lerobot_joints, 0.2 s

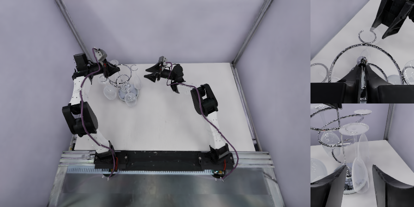R joints 27 138 97 60 -52 14, 485 99 199, 16 97 20, 99 -16 0, 46. L joints 14 99 87 -18 71 28, 453 263 278, 50 -85 -17, -86 -51 2, 5. Camera -168 16 962, 49 3 -87, 1 -100 -3
{"right_j1.pos": 26.5, "right_j2.pos": 137.8, "right_j3.pos": 96.9, "right_j4.pos": 60.3, "right_j5.pos": -52.4, "right_j6.pos": 14.2, "right_grip.pos": 52, "left_j1.pos": 13.8, "left_j2.pos": 99.4, "left_j3.pos": 86.8, "left_j4.pos": -17.5, "left_j5.pos": 71.4, "left_j6.pos": 28.3, "left_grip.pos": 6}

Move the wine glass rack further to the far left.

{"right_j1.pos": 26.7, "right_j2.pos": 138.1, "right_j3.pos": 97.3, "right_j4.pos": 59.6, "right_j5.pos": -52.4, "right_j6.pos": 14.6, "right_grip.pos": 51, "left_j1.pos": 13.8, "left_j2.pos": 100.1, "left_j3.pos": 86.3, "left_j4.pos": -18.1, "left_j5.pos": 69.8, "left_j6.pos": 27.5, "left_grip.pos": 0}
